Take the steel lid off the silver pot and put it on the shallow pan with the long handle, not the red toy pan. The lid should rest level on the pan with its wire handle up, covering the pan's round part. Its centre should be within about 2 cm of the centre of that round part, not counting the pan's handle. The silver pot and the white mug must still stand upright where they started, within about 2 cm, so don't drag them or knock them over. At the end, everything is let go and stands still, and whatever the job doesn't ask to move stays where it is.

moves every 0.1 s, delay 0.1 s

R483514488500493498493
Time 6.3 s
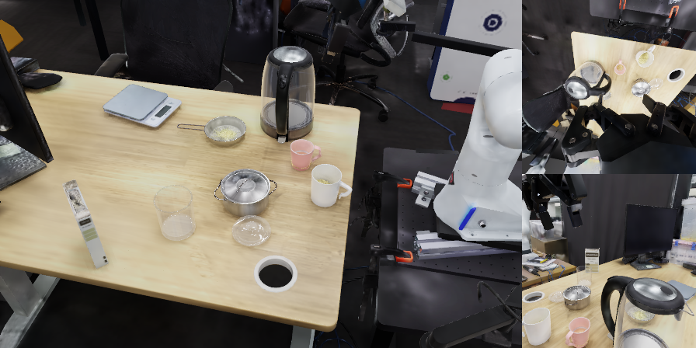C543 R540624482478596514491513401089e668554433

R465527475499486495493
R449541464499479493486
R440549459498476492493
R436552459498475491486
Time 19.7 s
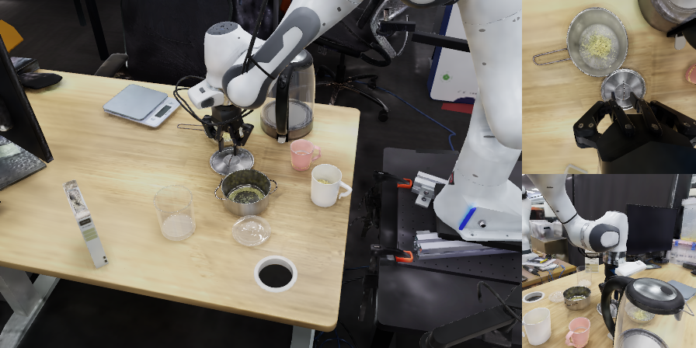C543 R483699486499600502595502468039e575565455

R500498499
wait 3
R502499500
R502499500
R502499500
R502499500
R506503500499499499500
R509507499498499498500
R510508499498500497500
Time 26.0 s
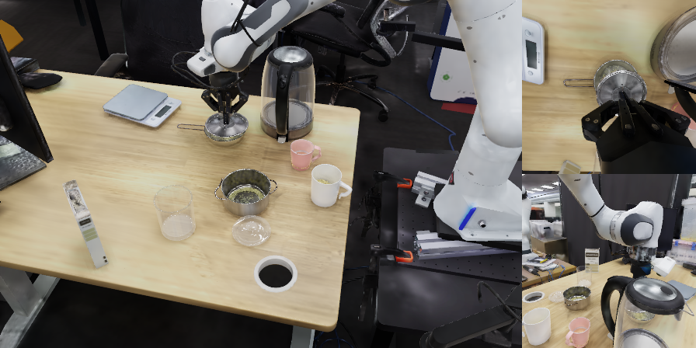C543 R480692512500600498599500487004e574569466

R494489515503497499496
R496487511503498500496
R498487509503499500496
R499486508
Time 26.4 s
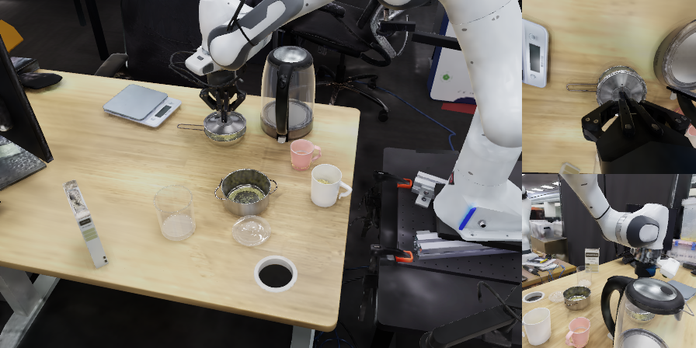C543 R479693514500600497599499489004e573571467

R499486508
R499486508
R500488507
R502490504
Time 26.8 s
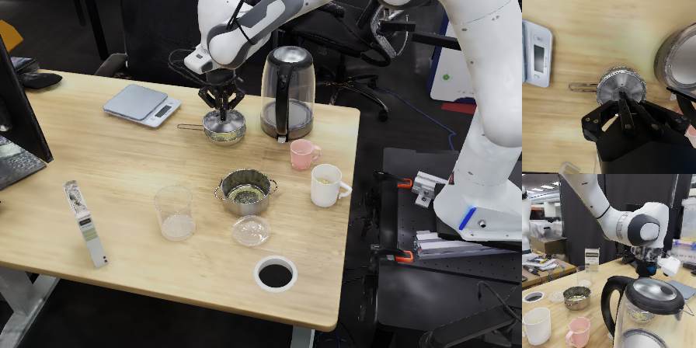C543 R478691515500600499599500490004e573571467

R503493502
R504495500
R503497499
R503499498
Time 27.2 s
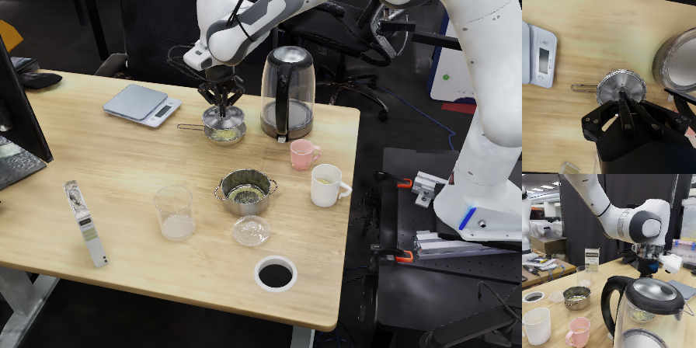C543 R478689516500600500600500490004e573571467

R503501498
R503501498
R503501498
R502501498
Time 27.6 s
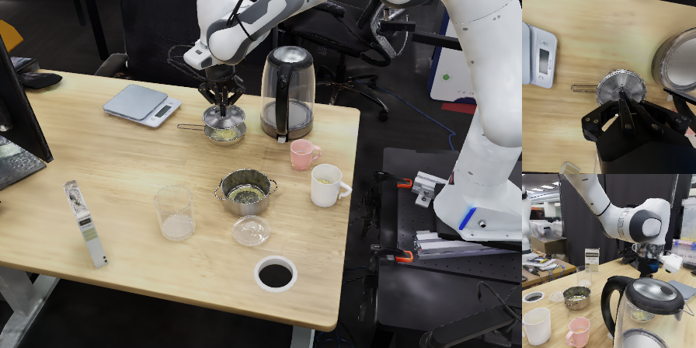C543 R478689516501600500599499490004e573571467

hold
hold
hold
hold
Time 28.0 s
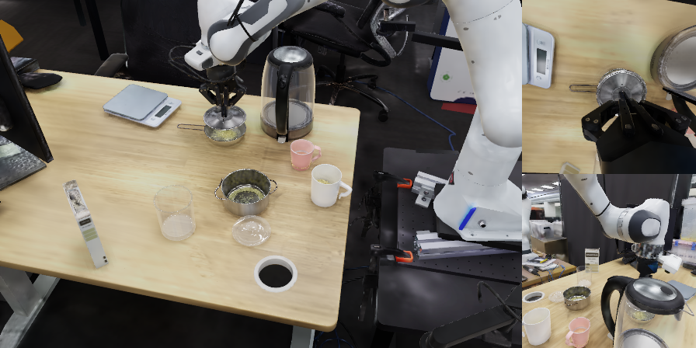C543 R479690516501600500599499489004e573570467

hold
hold
hold
hold
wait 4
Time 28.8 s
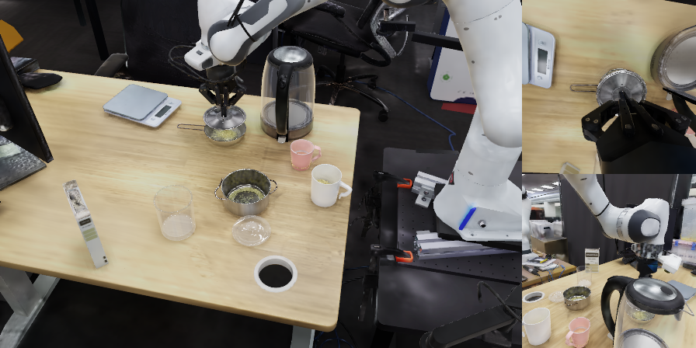C543 R479689516501600500599499489004e573570467

R499508500
R499515500
R499519500
R498521500
R497519500
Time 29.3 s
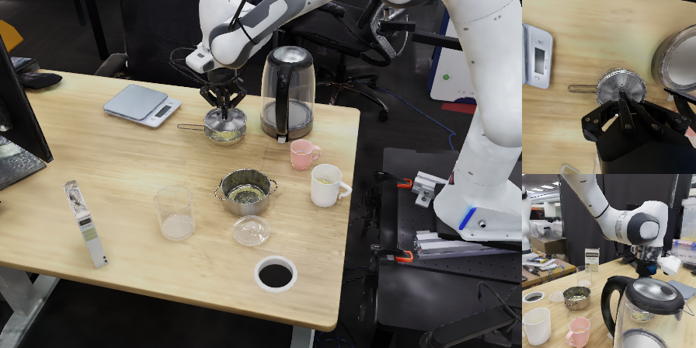C543 R479692515501600500599500489004e573571467

R496517501
R496515501
R496515501
R496514501
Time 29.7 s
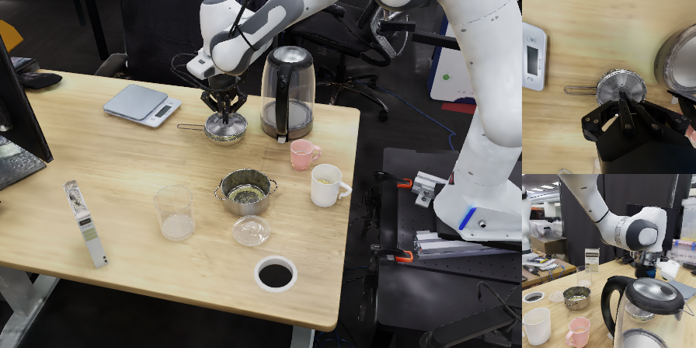C543 R479696515501600500599499489004e572572467

R496514501
R496511501
R496509501
R496507501
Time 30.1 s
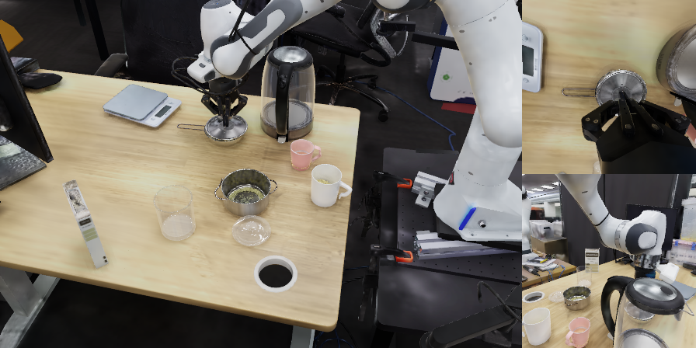C543 R480698515501600500599499489004e571573468

R496506501
R496506501
R496506501
R496506501
R496506501
R496505500
R497503500
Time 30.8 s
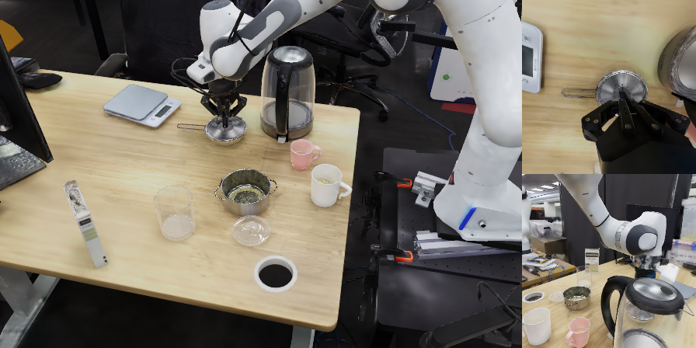C543 R479699516500600501599500489004e571574468

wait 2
R502501499
R502501499
R502501499
R502501499
R502501499
R502501499
R502501499
R502501499
R502501499499500499521
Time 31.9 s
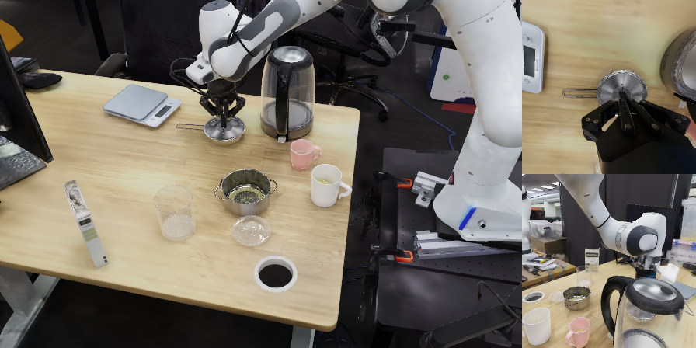C543 R478699516500600501599500489004e570575468

R502501499499500499521
R502501499499500499520
R500496500500500500511
R502496500
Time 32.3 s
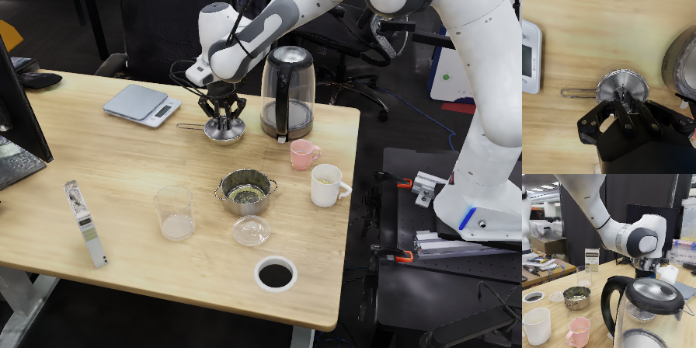C543 R478700516500600500599500489025e570575468

R504498499
R503498499
R503498499
R503498499
R503498499
R503498499
R503498499
R503483499500500499505
R503468499500500499505
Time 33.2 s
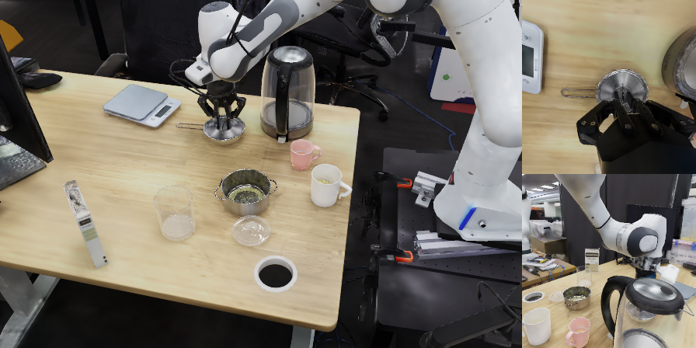C543 R478700516501600500599499489025e570574468

R502446500500500500525
R499427501500500501521
R498438501501500501520
R497457501501500501511
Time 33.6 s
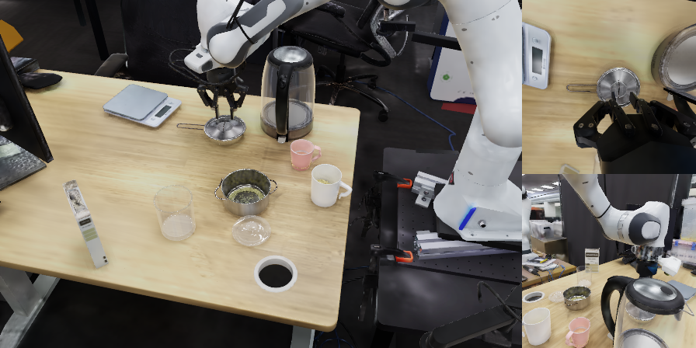C543 R479686516502600499599498489048e574570467

R497479500
R497494500
R496499500
R496498501
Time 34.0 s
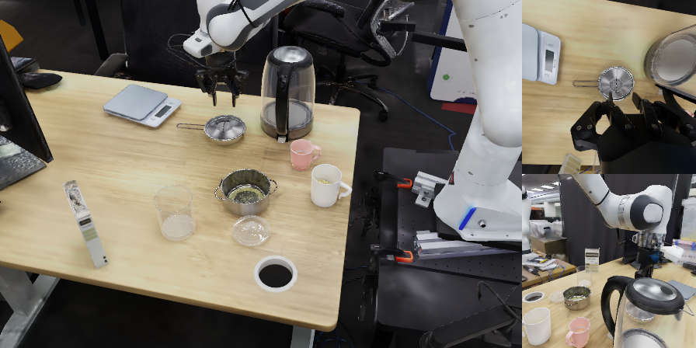C543 R479681515502600499599498489050e576567466

R495498501
R496498501
R496498502
R496498502
R496498502
R496499502
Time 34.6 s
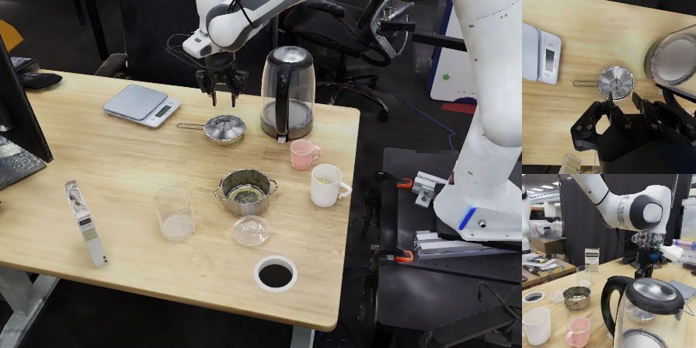C543 R479681515502600499599498489050e576567466

R497500501
R498501501
hold
hold
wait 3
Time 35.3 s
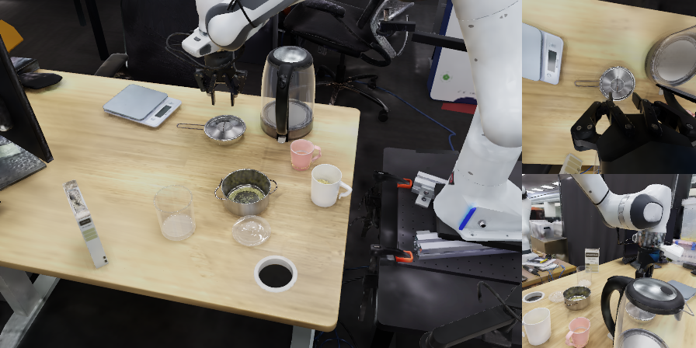C543 R478681516501600500599499489050e576567466

hold
hold
hold
hold
